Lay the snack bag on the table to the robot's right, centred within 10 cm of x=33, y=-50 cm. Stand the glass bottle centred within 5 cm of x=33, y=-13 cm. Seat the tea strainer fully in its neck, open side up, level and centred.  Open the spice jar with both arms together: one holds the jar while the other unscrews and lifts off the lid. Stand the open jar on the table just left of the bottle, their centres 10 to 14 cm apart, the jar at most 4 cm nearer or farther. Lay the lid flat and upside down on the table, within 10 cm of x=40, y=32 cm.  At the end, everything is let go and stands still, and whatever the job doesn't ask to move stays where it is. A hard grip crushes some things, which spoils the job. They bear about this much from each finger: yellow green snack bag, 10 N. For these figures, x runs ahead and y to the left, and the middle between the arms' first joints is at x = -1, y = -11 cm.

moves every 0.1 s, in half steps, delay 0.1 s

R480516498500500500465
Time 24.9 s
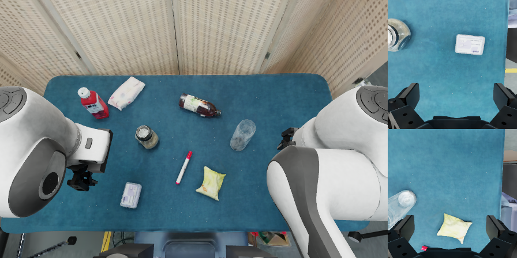C567 R562645284500600501495501400085e558563164 L436648285498600498494498400085e433563166

R461532498500498500465
R437550497500496500469
R420566496500498500478
R414574495500498500487
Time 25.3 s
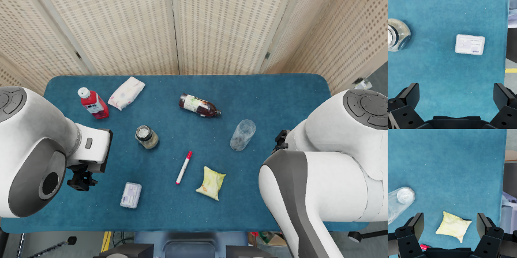C567 R558648283500600501497501400059e559563165 L436648285498600498494498400085e433563166

R437560497
R438560499
R436560500499500503500
R423568498
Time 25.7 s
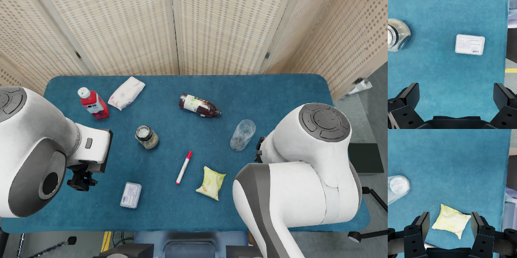C567 R548656283501600501500501400050e559562166 L436648285498600498494498400085e433563166

R435560498
R432564497
R430566497498500501500
R421570498
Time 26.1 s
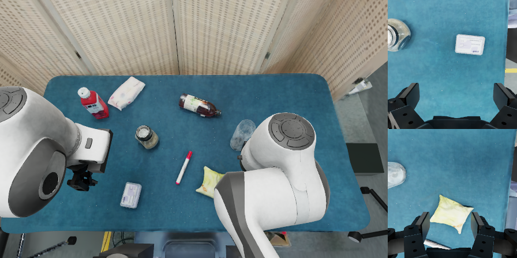C567 R538664282501600501501501400050e559560171 L436648285498600498494498400085e433563166

R434562496
R431564496497500502500
R430566497
R422572497497500502500
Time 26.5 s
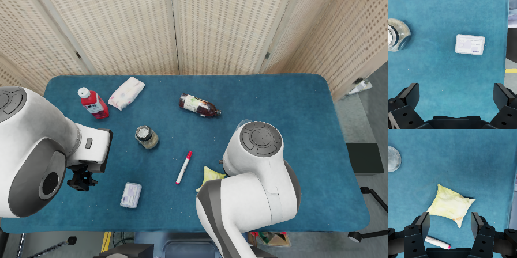C567 R529671282501600501503501400050e558558177 L436648285498600498494498400085e433563166

R434562496
R431566496
R427566496498500501500
R418570497
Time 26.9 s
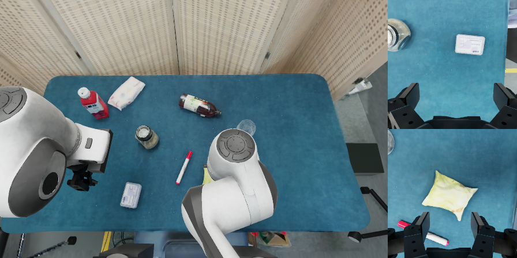C567 R519679281501600501504501400050e556556186 L436648285498600498494498400085e433563166

R430560497
R426562499495500503500
R425566500
R420568500497500502500
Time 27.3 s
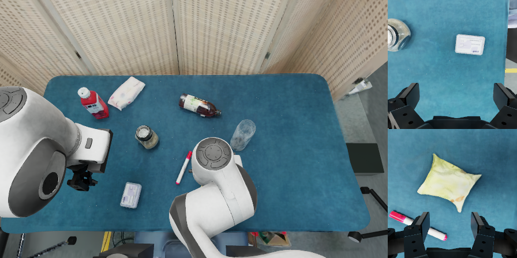C567 R510687280501600502506502400050e553555195 L436648285498600498494498400085e433563166

R429562500
R443564500
R459562502
R470560505
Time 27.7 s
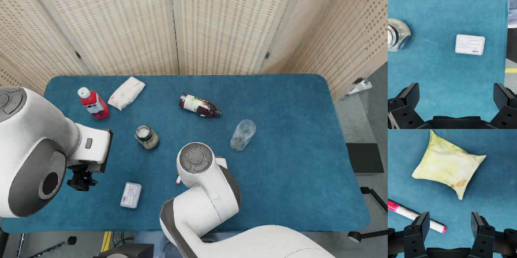C567 R502694280501600501507501400050e549555205 L436648285498600498494498400085e433563166

R474554504
R479548504
R482540504498500501500
R483536503
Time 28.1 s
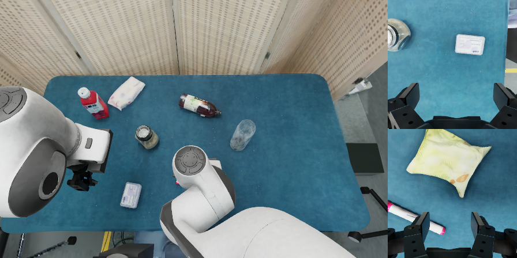C567 R500699280501600501507501400050e548556212 L436648285498600498494498400085e433563166

R484532505
R486532504
R486532504
R488526503
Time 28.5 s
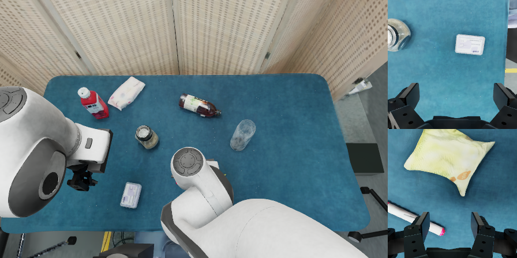C567 R499702280501600501508501400050e547557216 L436648285498600498494498400085e433563166

R490522504
R493516504
R493514504
R496512505
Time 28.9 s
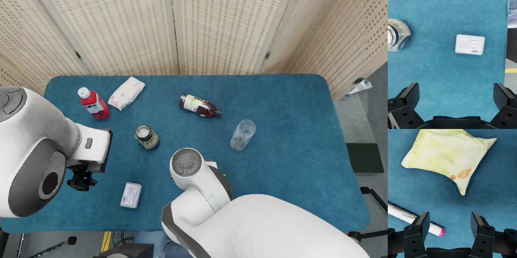C567 R498704280500600500508500400050e546557218 L436648285498600498494498400085e433563166

R496512505
R495512503
R497510502
R497506499
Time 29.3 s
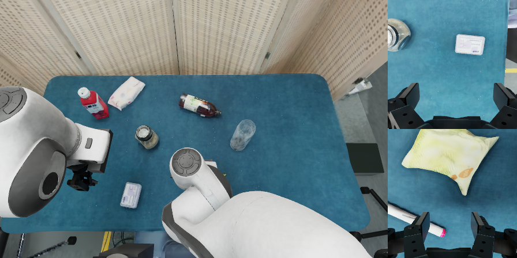C567 R498705280500600500507500400050e546558220 L436648285498600498494498400085e433563166

hold
hold
hold
R500496500
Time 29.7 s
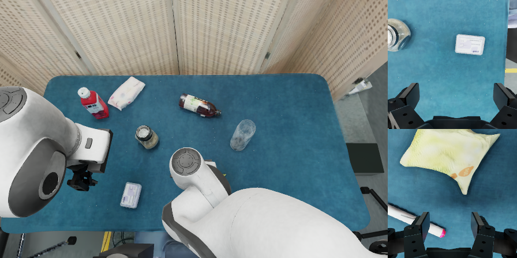C567 R497706281500600500507500400050e546558221 L436648285498600498494498400085e433563166

R503496501
R503496501
R503496501
R503496501
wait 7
R502500496
R502502496
R502502496
R504518500
R505534504499502498500
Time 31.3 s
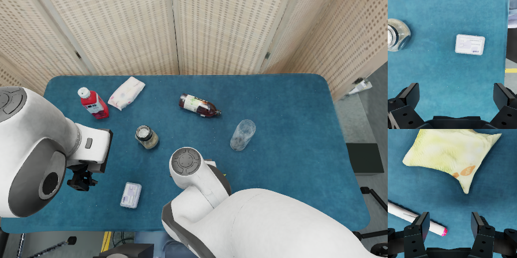C567 R497705281500600501507501400050e546558221 L436648285498600498494498400085e433563166

R503552505
R499566506
R493574504
R488574503496502505500
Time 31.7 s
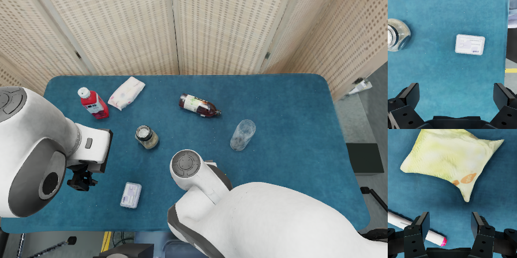C567 R500709281503600501507501400050e546559225 L436648285498600498494498400085e433563166

R499558506496502505500
R511540507
R526524512
R536514513
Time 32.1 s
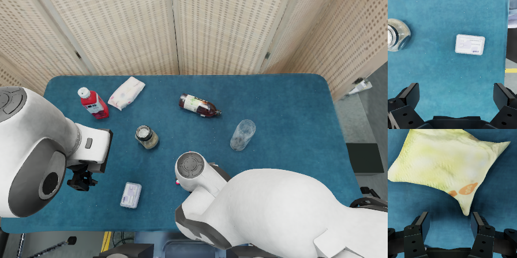C567 R502716280502600499505499400050e545562232 L436648285498600498494498400085e433563166

R545510512
R554510511
R572506509
R585504508503496505500
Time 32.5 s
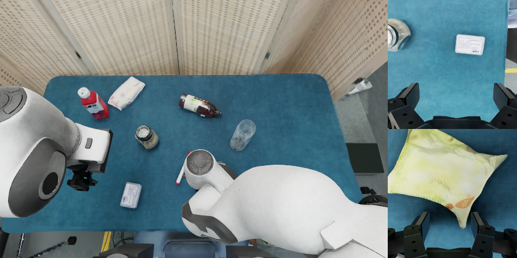C567 R508717282502600499504499400050e547562233 L436648285498600498494498400085e433563166

R571500508503496505500
R575498507
R579498505
R579498505
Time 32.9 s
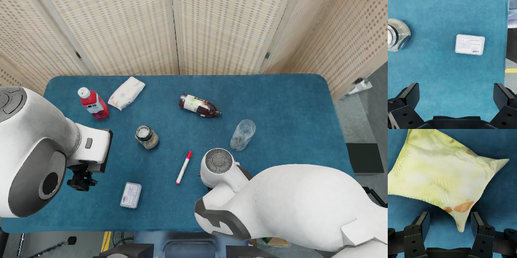C567 R521718283501600499505499400050e551561232 L436648285498600498494498400085e433563166

R587498507
R592498508
R587498507
R590498508
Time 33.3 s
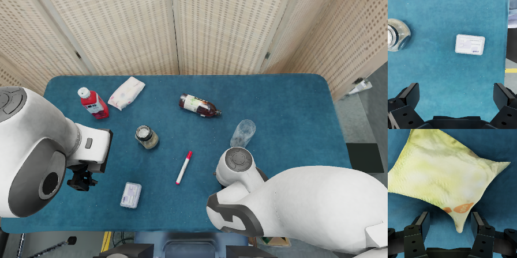C567 R534718284501600498505498400050e555560231 L436648285498600498494498400085e433563166

R591498507
R585498508
R588498509
R591498509
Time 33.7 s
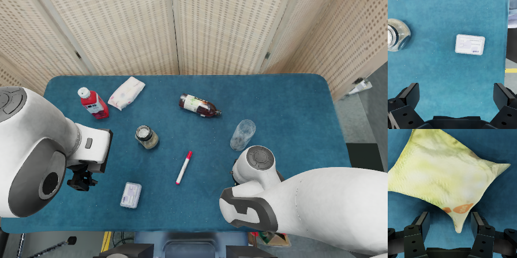C567 R546718284501600498505498400050e558560230 L436648285498600498494498400085e433563166

R585500508
R590500508
R592500508
R588500509
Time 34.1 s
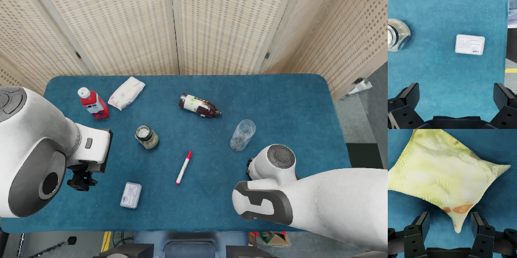C567 R559718285501600498505498400050e562559229 L436648285498600498494498400085e433563166

R580500511
R568500511
R556500514
R546502514
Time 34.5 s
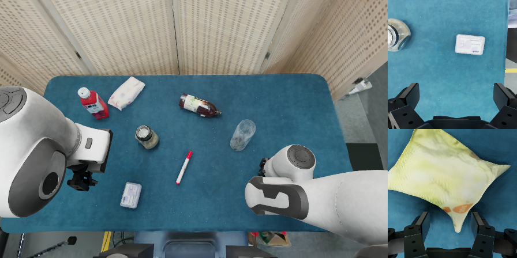C567 R571717285500600499505499400050e566559229 L436648285498600498494498400085e433563166

R539502513
R529504512
R525506510
R524506508
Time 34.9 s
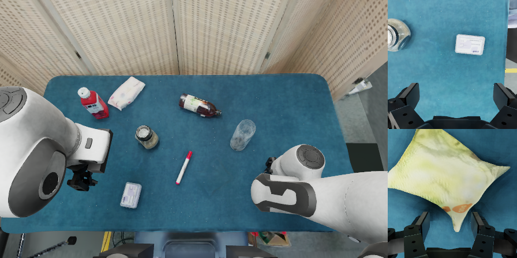C567 R576717286501600500505500400050e567559228 L436648285498600498494498400085e433563166

R524508508
R527508509
R527508509
R521508511
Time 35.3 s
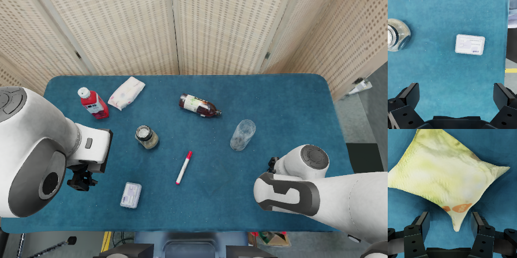C567 R579717286501600500505500400050e568559228 L436648285498600498494498400085e433563166

R515510509
R510510508
R507510507
R507510507
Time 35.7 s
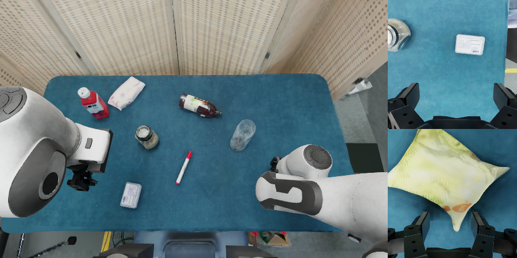C567 R580716286501600500505500400050e568559228 L436648285498600498494498400085e433563166

R507510507
R504510507
R503510505
R499508503
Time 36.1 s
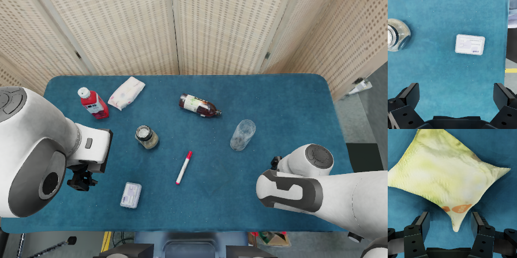C567 R581717287500600500506500400050e569560229 L436648285498600498494498400085e433563166

R498504501
hold
hold
hold
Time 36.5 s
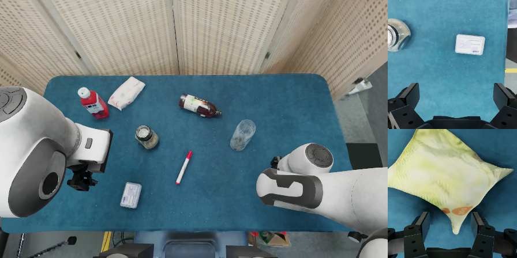C567 R581718287499600500506500400050e569560230 L436648285498600498494498400085e433563166

hold
R498496501
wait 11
R500500496
R500500496
R491480496
R482460494
R477434500499500498535
R473414503499498498535
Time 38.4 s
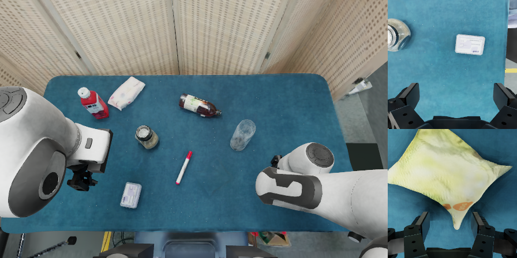C567 R580715288499600500504501400054e567559226 L436648285498600498494498400085e433563166

R476400508499496498531 L506508513500502500467
R480394510499496498523 L510516527500502500467
R486394511499496498514 L514522538500504500470
R488394515497498499506 L523534556500506500480
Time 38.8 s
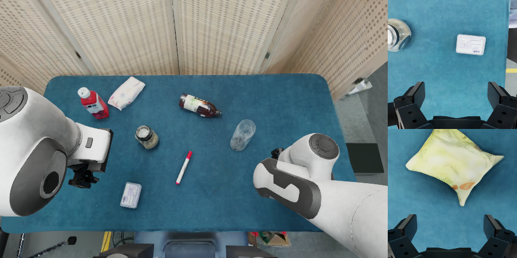C567 R577701290500600501504501400085e559555213 L436649287498600498494498400063e433562169

R487396517 L530542571499508498489
R487398520 L535546579499508498500
R489424516 L530538566499506498500
R483430522 L532540570498506497500
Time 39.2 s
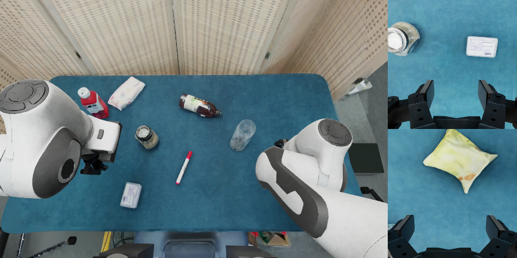C567 R575686294500600501505501400085e554555201 L439654295497600499491499400052e433558178

R478432528 L533540576498506497500
R471424537496502500500 L539544584500508496500
R475440532 L534538569499506498500
R466448540497508499500 L533542571498508497500
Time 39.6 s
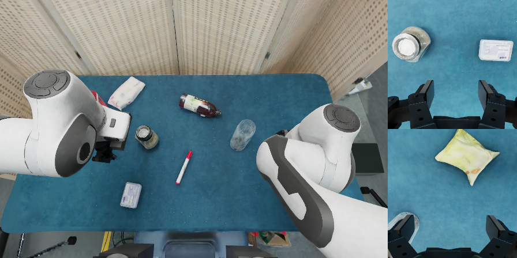C567 R573677297500600502506502400085e552555197 L442659303498600499489499401052e434556189

R457456548496510500500 L535544575498508497500
R449458558494514499500 L537546585501508497500
R458468550493512500500 L532538570501508497500
R453482557493510500500 L533542571500508496500
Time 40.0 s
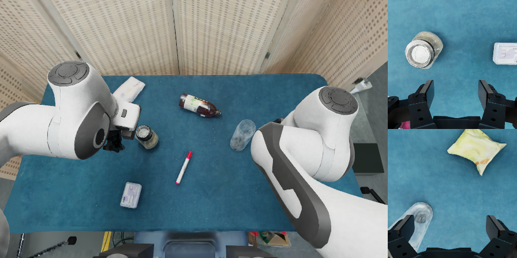C567 R566668305500600503502503400085e551555197 L446665314498600499486499401052e435554203

R451494566493510500500 L533546576500508496500
R449502572491510501500 L535548579501508497500
R457506563491508501500 L532542570501508497500
R463512558490506499500 L527546554499506498500
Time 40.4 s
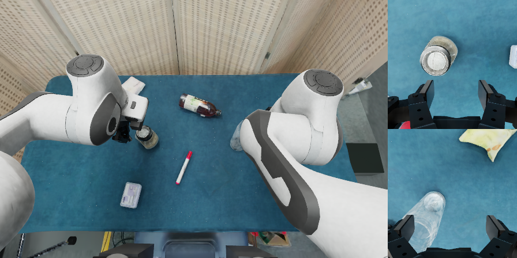C567 R559666311500600504499504400085e552555200 L449669321498600499483499401052e436555213

R472518553492504498500 L521546541
R478518547491504496500 L515544531
R480518543492504495500 L511540526
R484516538493504497500 L511534521
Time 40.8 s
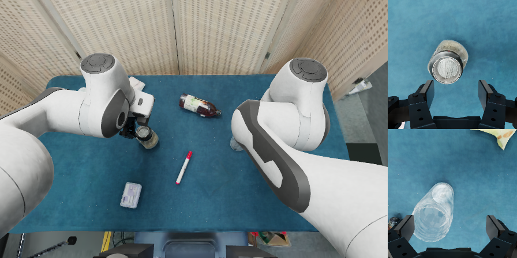C567 R553667317498600503498503400085e553555207 L452675326499600498482498402052e437556221

R488514534493502497500 L510530520502504499500
R491514531495502496500 L511524517
R495512529494502494500 L511522517
R494512528494502494500 L511522517
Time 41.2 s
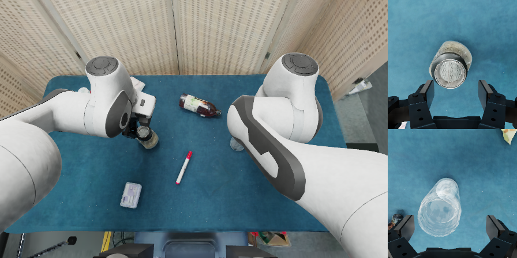C567 R551668321498600502498502400085e554555212 L452680328499600498482498402052e437557225

R492512529495502496500 L509522518
R496512524495502496500 L508518516
R500512519495504496500 L507514512
R503510517495504496500 L507510512
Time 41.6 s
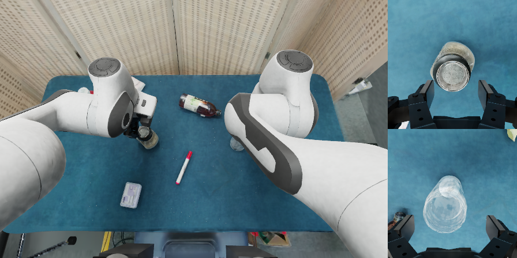C567 R549669323498600502498502400085e555555214 L453682329499600498482498402052e437558227

R504508514497504495500 L506508510
R506508513497502495500 L506506510
R506508513497502495500 L506506510
R505508511 L505506508
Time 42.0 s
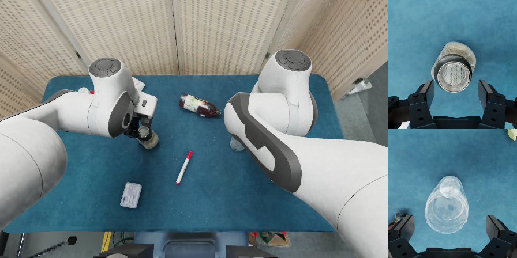C567 R549669324499600502498502400085e555556215 L453682329499600499481499402052e437558228

R503506508 L503506505
R505504504 L501504502
R504500500
R505498497
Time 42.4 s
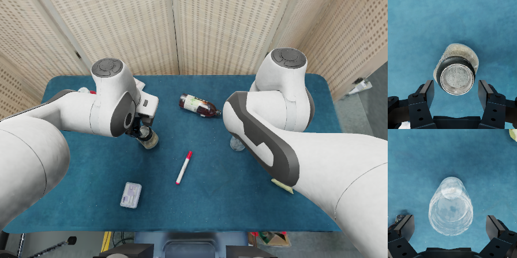C567 R549670325500600500497500400085e556556217 L454683330499600499480499402052e438558229

R502496496
R501496497
R501498497
R501498497
